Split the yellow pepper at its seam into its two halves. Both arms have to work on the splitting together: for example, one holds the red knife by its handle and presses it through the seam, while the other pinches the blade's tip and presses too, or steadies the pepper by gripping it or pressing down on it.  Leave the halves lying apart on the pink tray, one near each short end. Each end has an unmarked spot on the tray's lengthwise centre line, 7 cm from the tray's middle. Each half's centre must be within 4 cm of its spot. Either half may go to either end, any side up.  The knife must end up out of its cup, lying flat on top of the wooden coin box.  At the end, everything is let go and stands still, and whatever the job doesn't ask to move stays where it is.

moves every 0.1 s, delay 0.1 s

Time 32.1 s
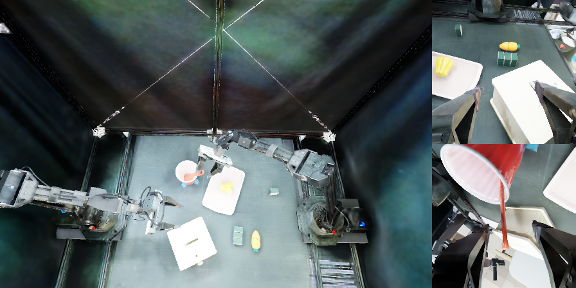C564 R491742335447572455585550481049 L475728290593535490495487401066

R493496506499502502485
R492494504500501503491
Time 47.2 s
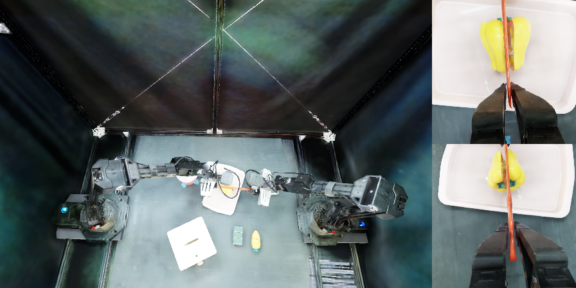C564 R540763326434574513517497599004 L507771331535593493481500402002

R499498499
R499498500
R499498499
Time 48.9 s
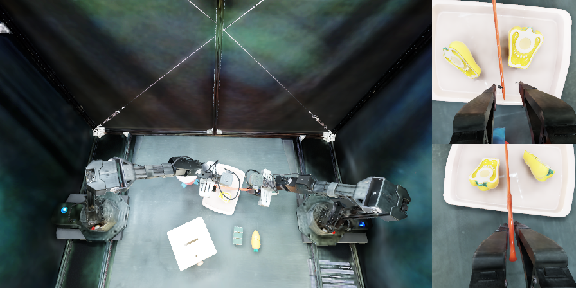C564 R540761326434574512516499599004 L506763328536593492478500402025

R501501523 L482463525
R501502525 L482463528
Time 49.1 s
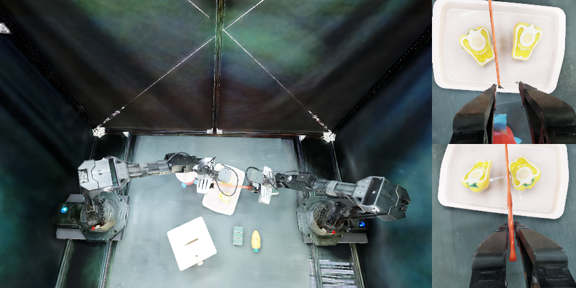C564 R541761329433574512516499599004 L502756331535593492479500402025

R502502525 L484464529
R502501523 L483467531
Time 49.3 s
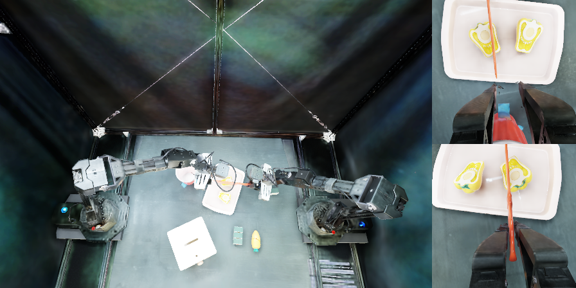C564 R541761333433574512517499599004 L500750335535593492479499402025

R502501522 L482468534
R502502520 L483470535
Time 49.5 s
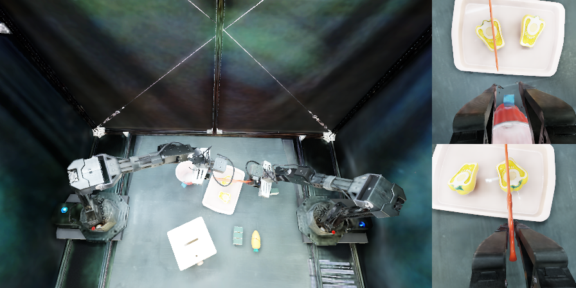C564 R541761335433573512516499599004 L498747337535593492479500402025

R502503517 L481472537
R502503514 L480473539
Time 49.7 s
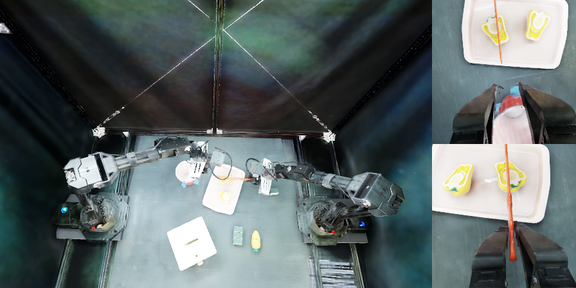C564 R541760338433573511516499599005 L496741344535593492479500402025

R503503513 L479475538
R499503501 L485482528
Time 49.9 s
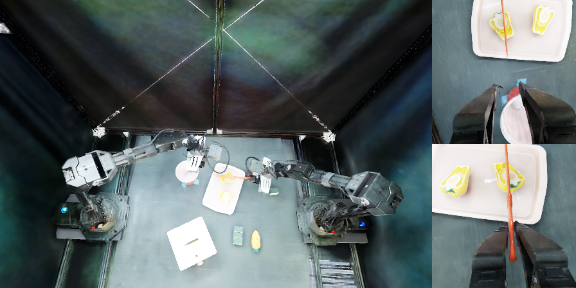C564 R541760339433573511516499599005 L493738349535593492479500402025

R495502490501500499496 L491489517
R491502479501498498496 L496494508
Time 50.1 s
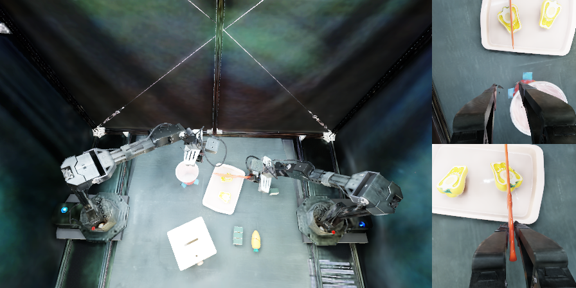C564 R540760339433573513517498599005 L491737352535593493480500402025

R490502470500497498496 L496494506
R490502468500497498496 L496496506
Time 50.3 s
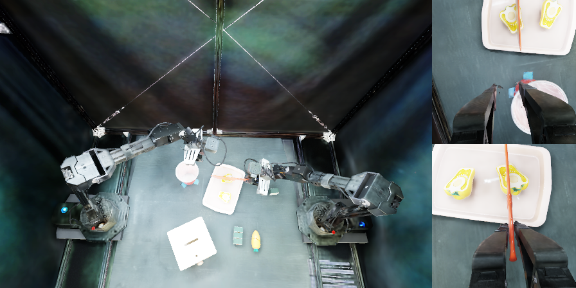C564 R538760334433574511515499599005 L491736352535593493480500402025

R490502468501497498496 L496496506
R491502468501497498496 L497496505
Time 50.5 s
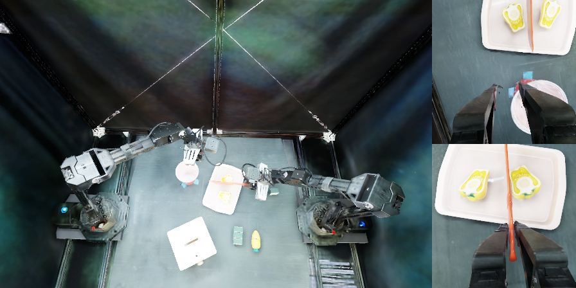C564 R536760328434574510514499599005 L491736352535593493480500402025

R490502468501497498496 L497496504
R492502472 L498498503
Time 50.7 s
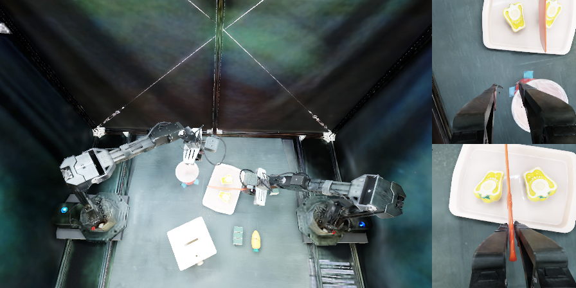C564 R534760322434574509512499599005 L491735353536593493480500402025

R492502475501498498496 L499500502
R495502483
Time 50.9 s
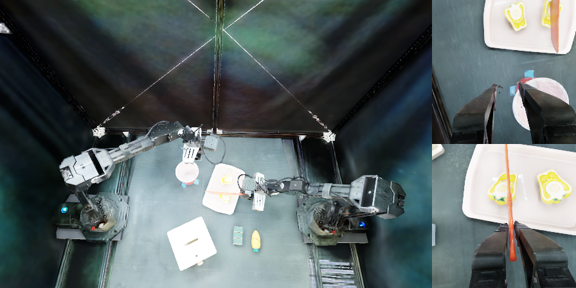C564 R532760318434575508512500599004 L490735353536593493480500402025

R496501489502498499497
R498493497502496500497
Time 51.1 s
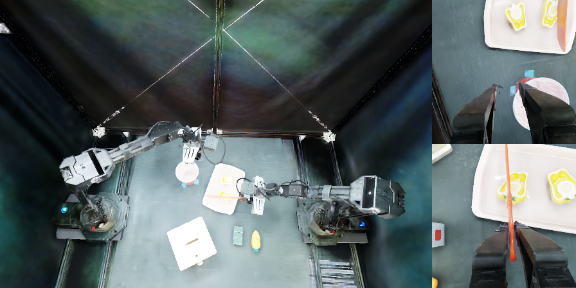C564 R532761315435576507511499599004 L490735353536593493480500402025

R500485503502496500497
R499486505502497500497
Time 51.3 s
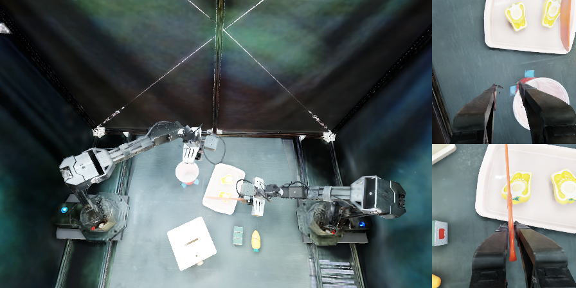C564 R532759313435576505509501600004 L490735353536593493480500402025

R498485509503497500497
R498485509503497501497
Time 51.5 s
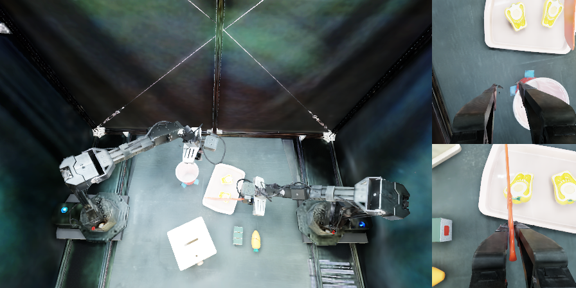C564 R532757314436576504507500600004 L490735353536593493480500402025

R498484510503498501497
R497486509502498501497
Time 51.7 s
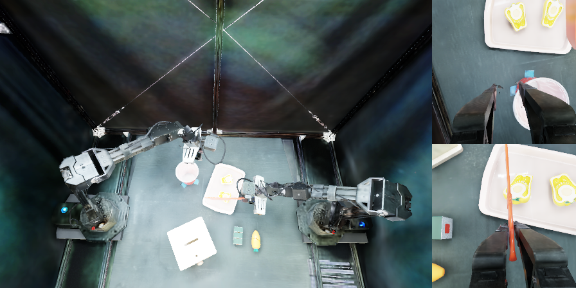C564 R533755314436576504505500600004 L490735353536593493480500402025

R496487509
R497489509502499501497
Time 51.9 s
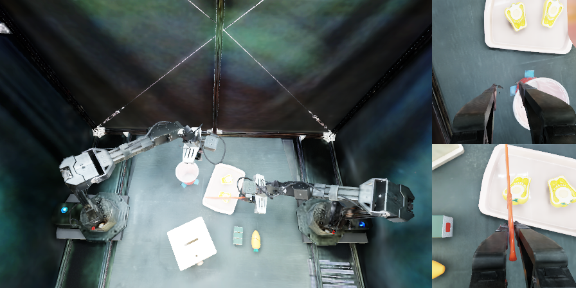C564 R533753315436577503504499600004 L490735353536593493480500402025

R497488508
R497488508502499501497
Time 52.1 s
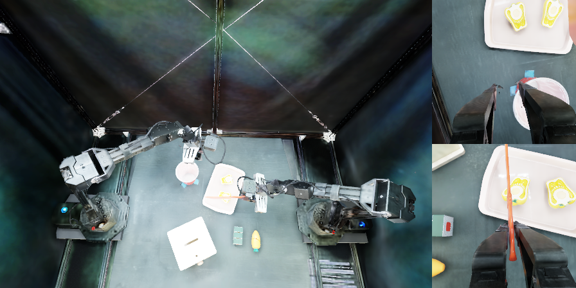C564 R533752315436577503503499600004 L490735353536593493480500402025

R496490508
R496493507
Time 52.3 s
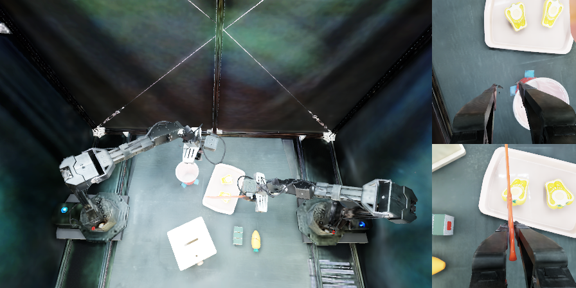C564 R533751315436577502502499600004 L490735353536593493480500402025

R496495507
R496496506
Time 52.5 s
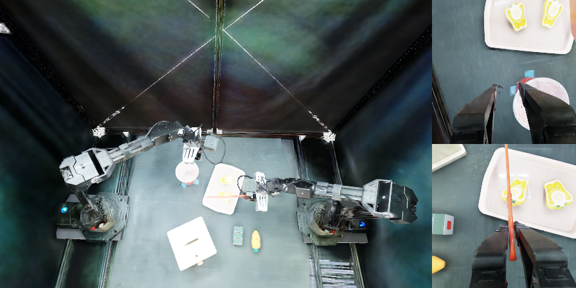C564 R533751316436577502502499600004 L490735353536593493480501402025

R496496506
R496496506
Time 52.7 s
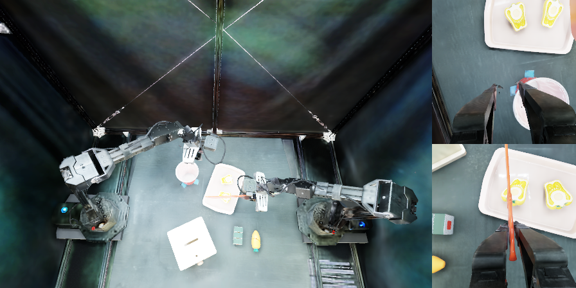C564 R533750316436577502502499600004 L490735353536593493480501402025

R498498506
R498499504
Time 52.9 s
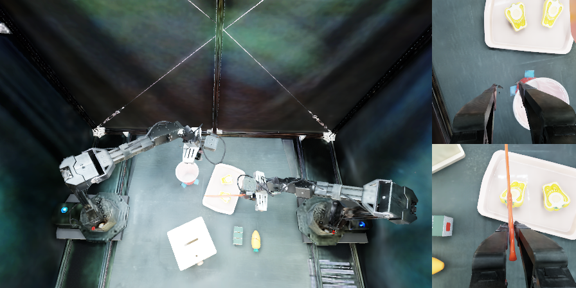C564 R532750317435576503502498600004 L490735353536593493480501402025

R499500502
hold
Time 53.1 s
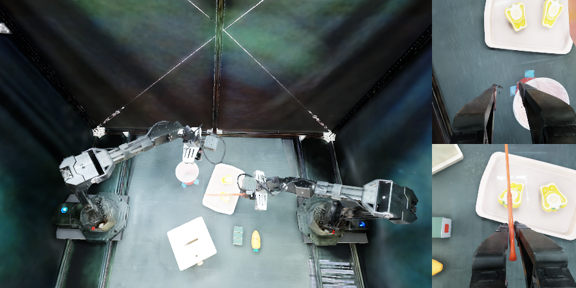C564 R532749317435576503503498600004 L490735353536593493480501402025

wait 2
R497496497496500500497
R494492494492499500497
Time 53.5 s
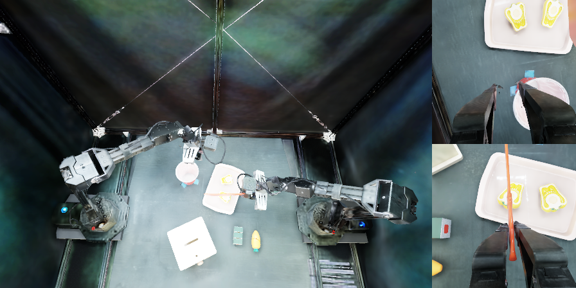C564 R532749317435576503503499600004 L490735353536593493480501402025

R489484490485499500497
R485478487480499500497
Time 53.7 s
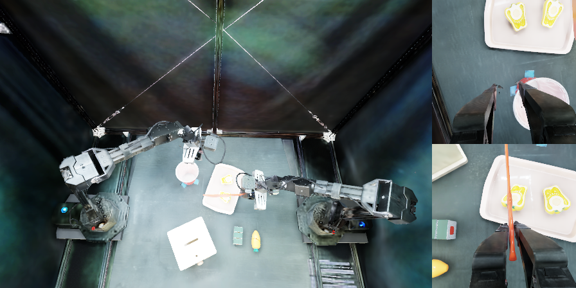C564 R530747315435576497502506600004 L490735353536593493480501402025

R483475484478499501497
R483475483477499501497
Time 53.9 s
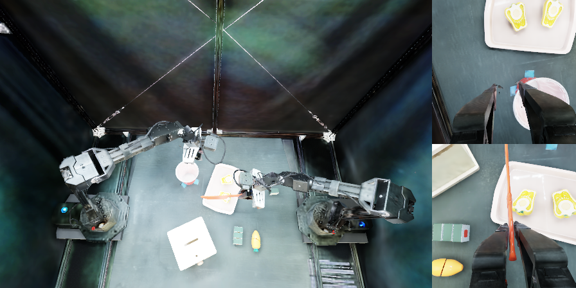C564 R527743313435575487502519598004 L490735353536593493480501402025

R483477481477498501497
R483478481476498500497
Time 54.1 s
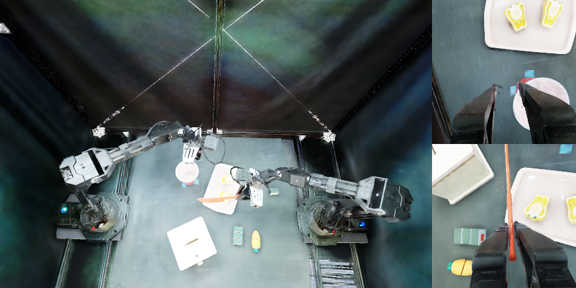C564 R524739310435572476501532595004 L490735353536593493480501402025

R483481478476498500497
R483484477476499500497
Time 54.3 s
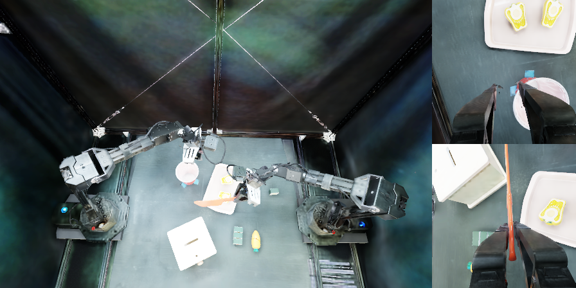C564 R521736306436568466500545589004 L490735353536593493480501402025

R484488475477498500497
R484491475477498500497
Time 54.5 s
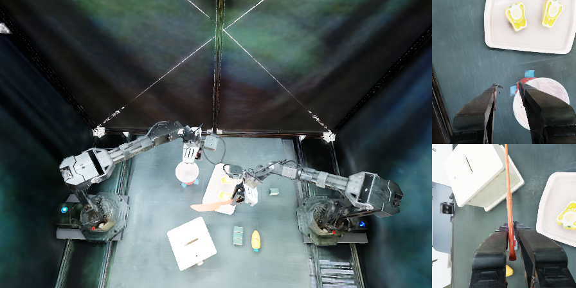C564 R518734302436563456500557582004 L490735353536593493480501402025

R484495472476498500497
R485499471476498500497
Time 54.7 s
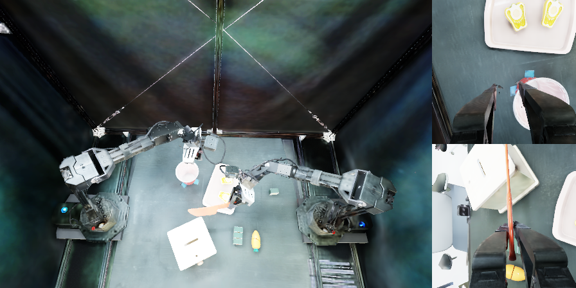C564 R516734299437557448501568574004 L490735353536593493480501402025

R485502468476497500497
R486504466477496500497
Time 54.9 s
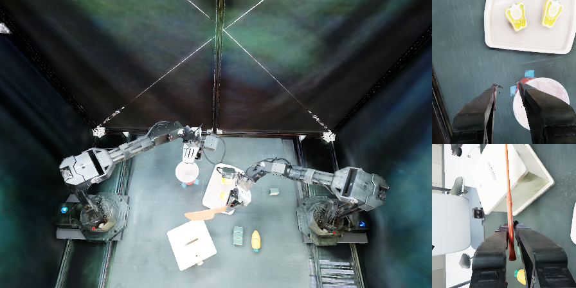C564 R513735295437550440501578563004 L490735353536593493480501402025

R486507466477496500497
R487509467477496500497
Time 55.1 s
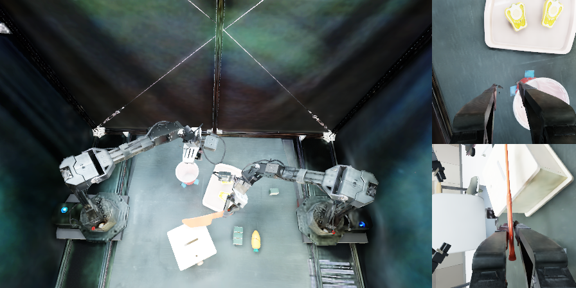C564 R511737289439542433501585552004 L490735353536593493480501402025

R488511469478497500497
R490509473481497501497
